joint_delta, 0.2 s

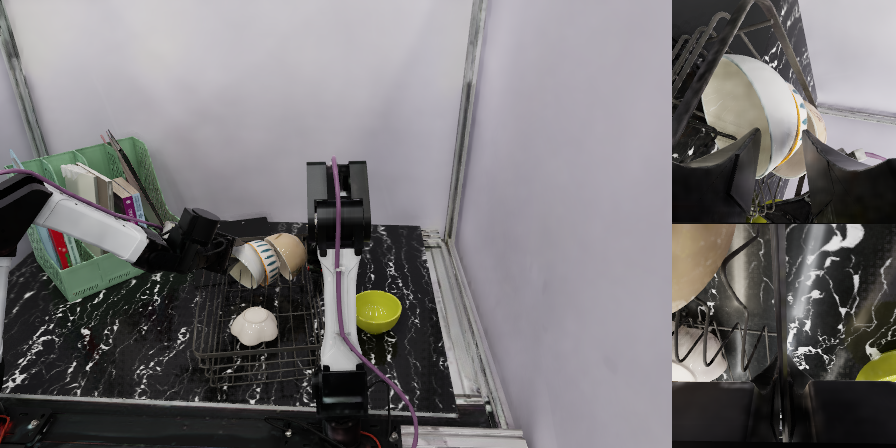R joints 5 106 77 -51 -12 -2, 339 -238 75, 15 22 -96, 17 -97 -20, 3. L joints -51 110 66 13 -40 -98, 393 -49 137, 91 -10 -40, 36 -28 89, 39. Camera -547 -319 732, 87 4 -48, 4 -100 0

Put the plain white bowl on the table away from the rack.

R500500500500500500497 L506517515511490500499
